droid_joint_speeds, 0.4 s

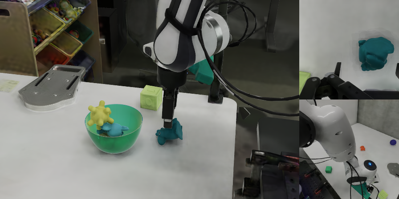R joints -38 40 0 -126 -3 167 -37, 424 -323 61, 2 -1 -100, -4 100 -1, 88. Camera 310 526 646, 17 -84 -52, -98 -20 0

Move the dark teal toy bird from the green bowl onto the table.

[-0.01, -0.17, 0.01, -0.05, 0.00, -0.11, 0.00, 0.01]
